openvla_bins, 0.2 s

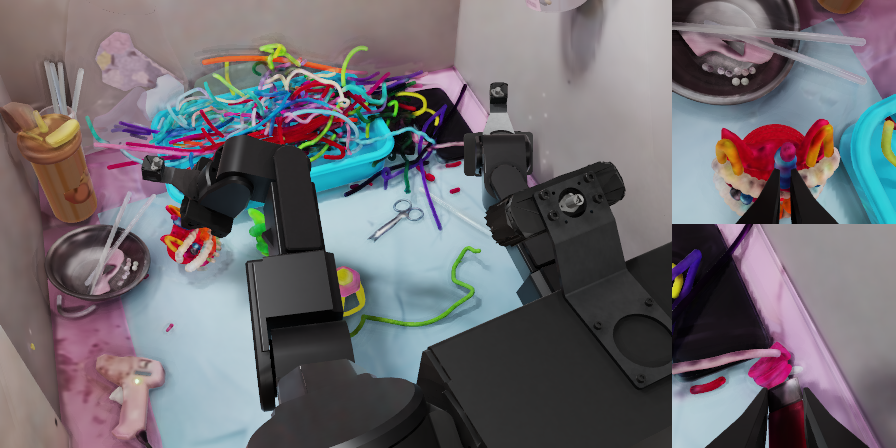R 258 -115 1227, 14 -11 98, 99 0 -14, 22. L -212 -4 1088, -54 41 74, 10 -84 54, 6. Camera 929, 0 -63 -77

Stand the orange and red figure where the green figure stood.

128 128 128 128 128 128 43 128 128 128 128 127 128 0
